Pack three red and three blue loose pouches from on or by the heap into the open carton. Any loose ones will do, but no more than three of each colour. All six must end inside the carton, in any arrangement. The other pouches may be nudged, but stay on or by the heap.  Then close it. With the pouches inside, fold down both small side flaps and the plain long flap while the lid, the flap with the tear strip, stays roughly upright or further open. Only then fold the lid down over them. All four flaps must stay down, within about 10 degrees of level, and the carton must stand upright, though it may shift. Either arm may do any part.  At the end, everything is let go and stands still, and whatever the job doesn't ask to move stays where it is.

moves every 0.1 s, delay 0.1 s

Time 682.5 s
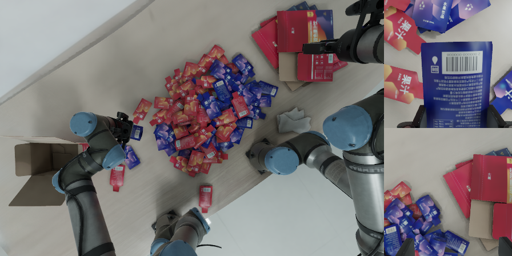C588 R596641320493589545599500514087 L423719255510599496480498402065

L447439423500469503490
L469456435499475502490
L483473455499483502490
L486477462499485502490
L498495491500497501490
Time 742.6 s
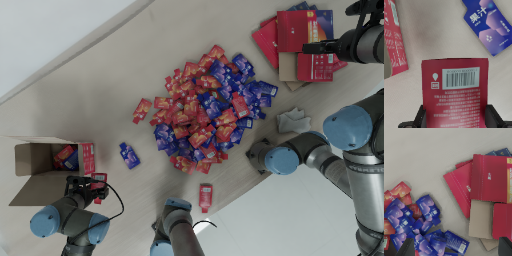C588 R596641320493589545599500514087 L398705194499599510600501493063

L518426484506498502490
L521437486505499502490
L520452490504499502490
L514470494
L507487498
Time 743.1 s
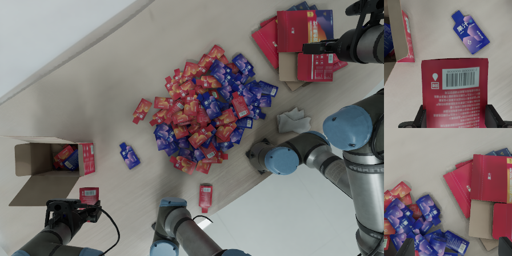C588 R596641320493589545599500514087 L406679188497598517600504495063

L501497499
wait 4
L495500503
L479498510502499501490
L456497521504499502490
L434498532507498503490
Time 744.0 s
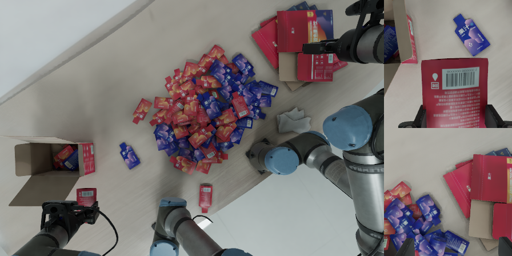C588 R596641320493589545599500514087 L399677191495598519600506496063

L418503541508498503490
L408509548509497503490
L405517552509498503490
L408525553510498502490
L416530550509499502490
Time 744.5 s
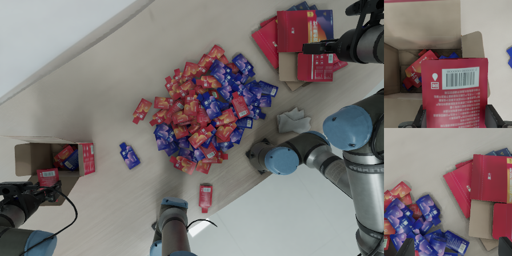C588 R596641320493589545599500514087 L359682212490594532599511501063

L429532545508499502490
L447528536506499502490
L468520523504499501490
L486509510
L496503503
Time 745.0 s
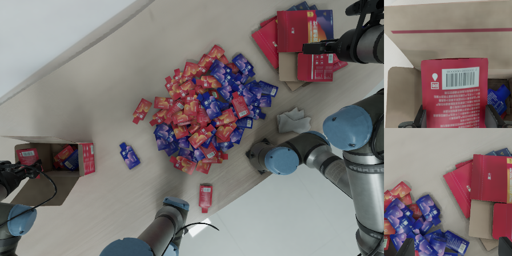C588 R596641320493589545599500514087 L337693226487591540599513503063

hold
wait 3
L498510501
L493534502
L490563503
L492581502
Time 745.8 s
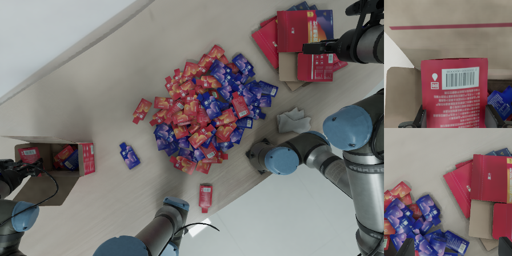C588 R596641320493589545599500514087 L335703227487591540599513503063

L497578501
L500557500
L501528500
L501508500
hold
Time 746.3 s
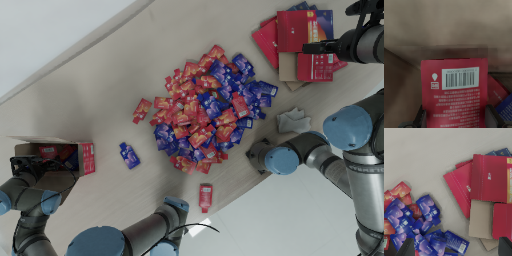C588 R596641320493589545599500514087 L334725227487591540599513503063

hold
hold
L501500500500500499514
L500499500500500499511
L500499500500500500511
L499499499500500501505
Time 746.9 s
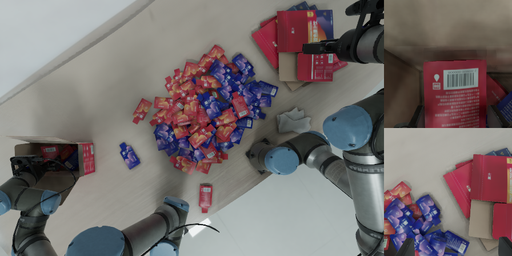C588 R596641320493589545599500514087 L334725227488591540599512503075

hold
hold
hold
L499489500
L499462500
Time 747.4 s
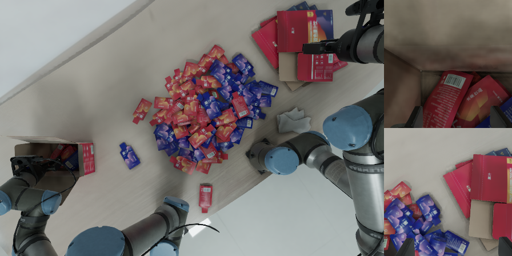C588 R596641320493589545599500514087 L334724227487591540599512503074

L502429499
L509407498
L514410496
L514435497
L508469498
